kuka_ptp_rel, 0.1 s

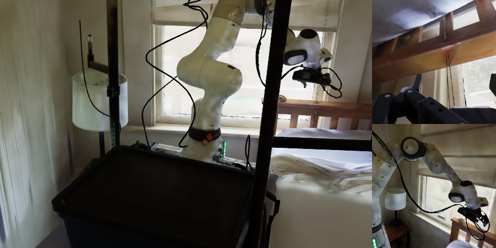R joints -17 27 -8 -114 46 171 -55, 636 -341 199, 50 -16 -85, 21 98 -6, 88. Camera -1393 -417 872, 86 31 -41, 35 -94 3

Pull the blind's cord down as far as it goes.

END
